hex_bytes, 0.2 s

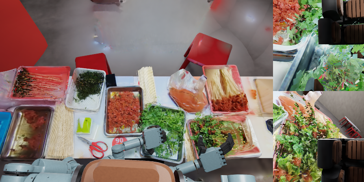R 411 1044 236, 5 63 78, -100 3 4, 124, tips -77 -50 122, -115 -189 105, -91 -202 100, -14 -82 62, 6 -92 53. L 120 1232 289, -26 89 39, 81 -2 59, 69, tips -74 69 111, -87 149 115, -63 161 113, -12 82 61, 8 92 54. Camera 1273, 1 89 45, 100 -1 0

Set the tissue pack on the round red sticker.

80080080080080080022280080080080080080080080080080080080080080080086A7DF76B8097EA7FC7947F97F38097EE8287FF7EF8287FD800800800800800800
